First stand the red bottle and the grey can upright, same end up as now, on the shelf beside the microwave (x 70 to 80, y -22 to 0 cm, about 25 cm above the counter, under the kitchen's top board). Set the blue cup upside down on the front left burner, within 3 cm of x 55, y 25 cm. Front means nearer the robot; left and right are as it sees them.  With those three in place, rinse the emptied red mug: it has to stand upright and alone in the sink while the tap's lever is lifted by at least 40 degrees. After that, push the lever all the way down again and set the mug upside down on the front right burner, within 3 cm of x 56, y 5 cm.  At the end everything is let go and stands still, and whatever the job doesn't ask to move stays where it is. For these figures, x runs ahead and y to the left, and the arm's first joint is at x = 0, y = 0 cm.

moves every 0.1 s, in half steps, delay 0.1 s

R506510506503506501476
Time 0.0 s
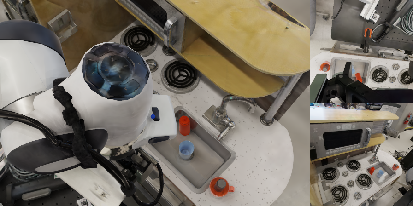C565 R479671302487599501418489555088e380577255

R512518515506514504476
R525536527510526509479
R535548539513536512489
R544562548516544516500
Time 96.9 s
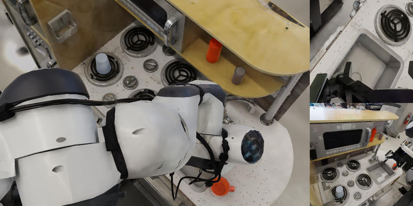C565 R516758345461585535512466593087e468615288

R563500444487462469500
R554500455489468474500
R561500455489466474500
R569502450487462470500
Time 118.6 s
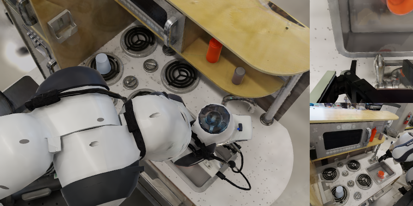C565 R549779353518596521428499569072e474635300

R503524509496494501500
R503524509496494501500
R501526510496494501500
R501526508494494502500
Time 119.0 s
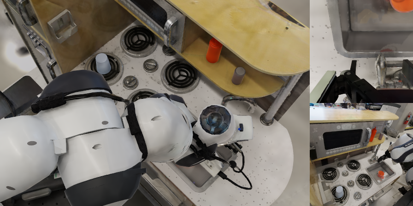C565 R551781354519596521428499569072e474639300

R498522507494494502500
R496518506494494502500
R494512506494494502500
R494510506494494502500
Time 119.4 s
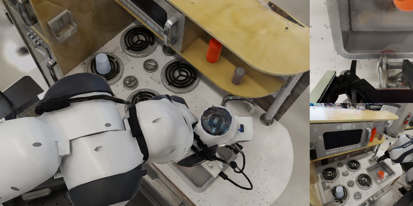C565 R551783354519596521428499569072e474640300

R491510505494494502500
R491510505494494502500
R493508505496496501500
R495506504
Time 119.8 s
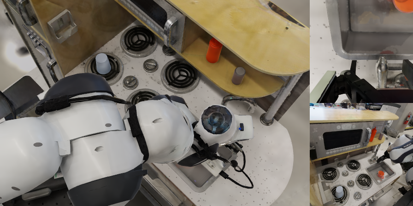C565 R550783354518596520426500567072e474641300

hold
hold
hold
hold
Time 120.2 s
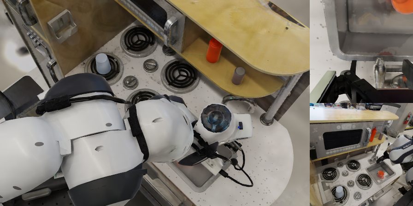C565 R550784355517596520426499567072e474641301

hold
hold
hold
hold
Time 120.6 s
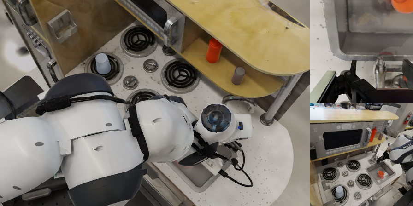C565 R550784355517596520426500567072e474641301

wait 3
R500498500500500500460
R502498499500500500460
R502498499500500500460
R499498498500500500460
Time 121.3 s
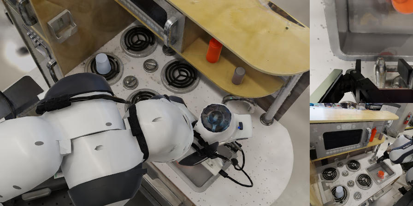C565 R550784355518596520426500567051e474641301

R499498498500500500460
R499498498500500500460
R499498498500500500468
R500498500500500500476
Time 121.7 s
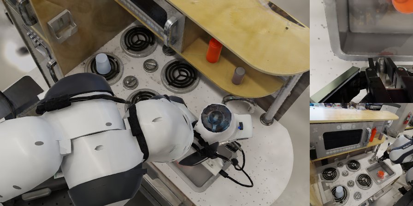C565 R550784355517596520426500567020e474641301

R501498497500500500480
R501498497500500500480
R501498497500500500480
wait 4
R500484494
R499470492
R499454492
R500440494
R503428497
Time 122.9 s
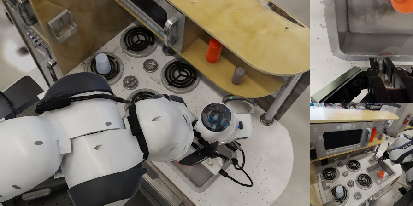C565 R550783355517597519426500567020e474640301

R510420503
R510428505
R512440504
R512454504
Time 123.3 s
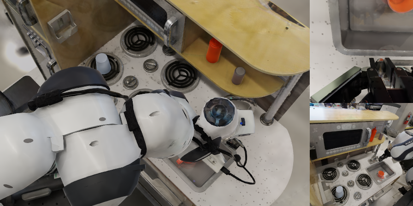C565 R550778355516597518425500566021e473636301

R510462505
R510466503
R510468503
R510470503
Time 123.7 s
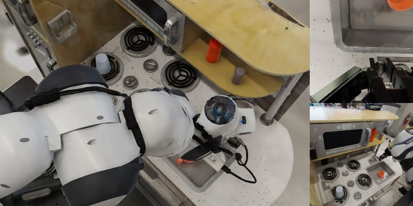C565 R550776355516597518425500567021e473634300

R509476501
R506486498
R502496495
R499502492
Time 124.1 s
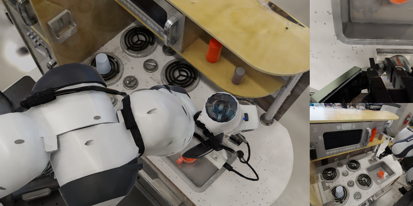C565 R551773356517597520426500567020e473633300

R499502492
R499502492
R499502492
R499502492
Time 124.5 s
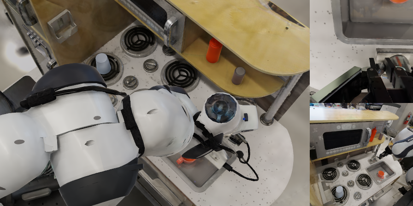C565 R551773356518596520426500567020e473633300

R493516486
R489528481
R486542479
R486554477
R486568479
R489580481
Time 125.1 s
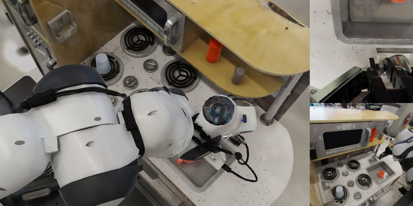C565 R551773356519596521426500567020e473633299

R490590482495500504490
R492600484495500504490
R493610486495500504490
R496618489495500504490
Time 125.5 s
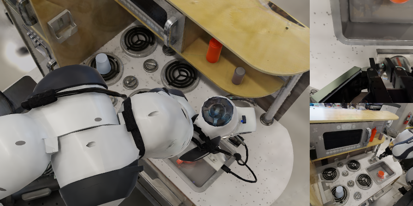C565 R550774355519596521426499567020e473634299

R500618494
R506614498
R509602501
R509594501
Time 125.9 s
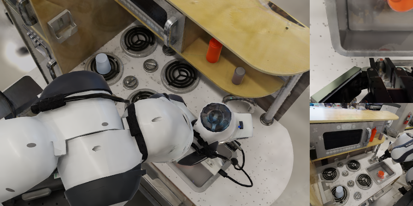C565 R550781355517596521427498568020e474639300

R509588501
R509584501
R506566500
R505548496
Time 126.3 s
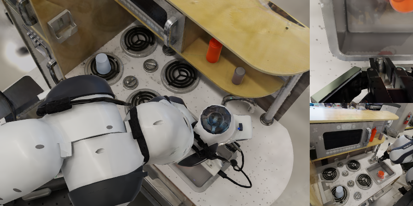C565 R550784355517596521427498568020e475642300

R505546496496496499490
R503546497496496499490
R503546497496496499490
R503546497496496499490
R503546497496496499490
R503546497496496499490
R503546497496496499490
R503546497496496499490
R503532497496496499540
R502516495496496499540
R502508495496496499540
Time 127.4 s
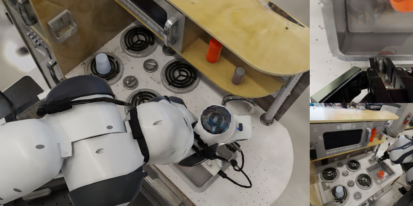C565 R551783354518596521427499569030e475641300

R493502498496496501540
R477494495497496503540
R460490489496496506533
R434486476494498508525
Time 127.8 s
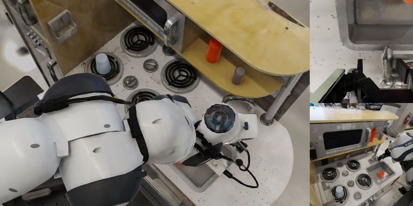C565 R554778354521596521427501569063e474637299

R416480466493500511517
R396504464488510515508
R385530468486518520500
R402540481487516517500
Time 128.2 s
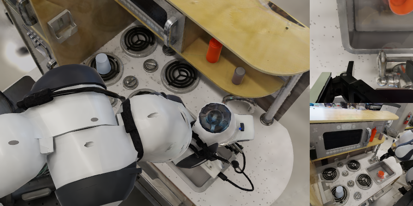C565 R546773348518597517430500572080e472629299

R408552492486516515500
R418554495488516515500
R423556493488516515500
R432552492488514515500
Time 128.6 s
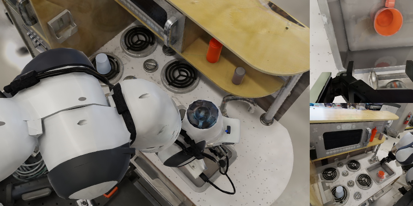C565 R537777347513598512437499577080e470626304

R442548493489510512500
R449544495489508512500
R452540496491506510500
R453540498491506512500
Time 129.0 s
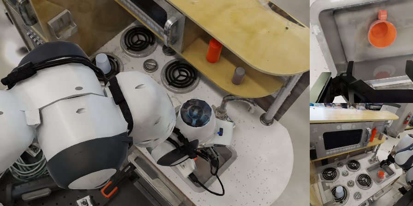C565 R532779345511599509441499581080e469626306

R453540498491506512500
R454540497489506512500
R454540497489506512500
R460538499491504510500
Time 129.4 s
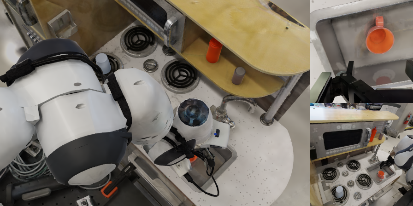C565 R530780345509599508444499583080e468626308

R464534500493502509500
R468532501492500507500
R470532500492498507500
R470532500492498507500
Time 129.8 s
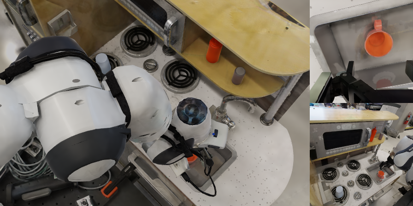C565 R529781345509599507445499583080e467626309

R471532502494498506500
R476528504496498506500
R484524503
R494518500
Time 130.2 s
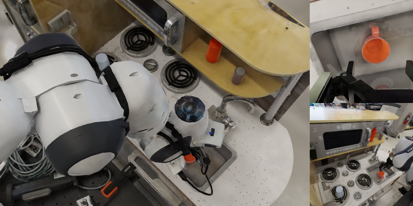C565 R525783345506600504444500583080e467627311

R504512499
R508506499
R511502502
R510500505
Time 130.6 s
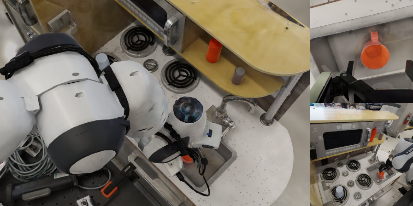C565 R524785344506600504445500583080e467628311

R506500504
R503502503
hold
hold
